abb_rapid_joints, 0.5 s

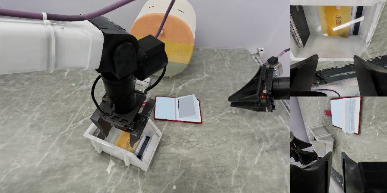R joints -21 95 58 -38 -56 6, 319 -275 122, 44 72 -54, -9 -56 -82, 20. L joints -50 109 89 -65 -2 -27, 212 32 100, 7 -4 -100, -39 -92 1, 67. Camera -14 -20 501, 66 -1 -75, 1 -100 3
T_ROB_R: MoveAbsJ [-20.9,95.1,58.2,-37.6,-55.9,6.1], vmax, fine, tool0;
T_ROB_R: g_MoveTo 19.6;
T_ROB_L: MoveAbsJ [-50.3,109.4,88.9,-65.1,-1.7,-27.1], vmax, fine, tool0;
T_ROB_L: g_MoveTo 66.5;

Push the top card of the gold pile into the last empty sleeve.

T_ROB_R: g_MoveTo 20.8;
T_ROB_L: MoveAbsJ [-50.5,110.4,86.4,-58.9,-1.5,-26.6], vmax, fine, tool0;
T_ROB_L: g_MoveTo 65.9;
